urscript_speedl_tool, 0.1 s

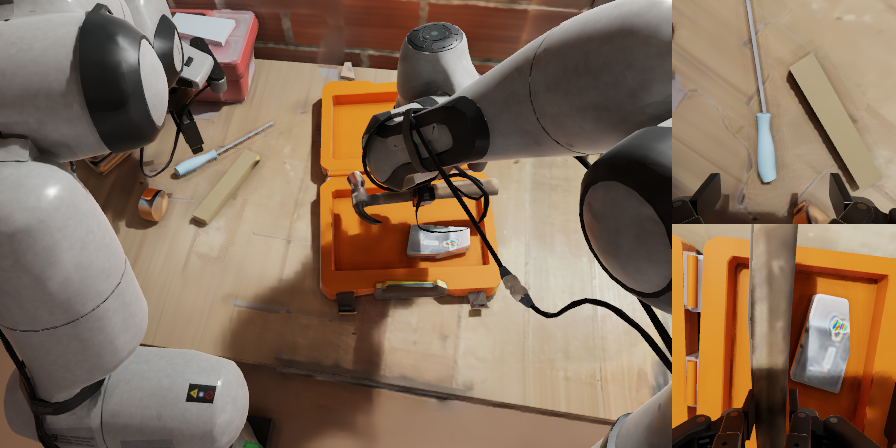R 82 807 557, -1 100 2, 9 2 -100, 30. L -352 802 714, -4 100 2, 48 3 -88, 90. Camera 915, -7 85 53, 100 8 0

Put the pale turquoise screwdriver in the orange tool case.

speedl(in_tool([-0.045, -0.002, -0.001, 0.00, 0.00, 0.00]), a=5) # right
rq_move(255) # right
speedl(in_tool([-0.031, -0.037, 0.005, 0.00, -0.01, -0.08]), a=5) # left
rq_move(0) # left
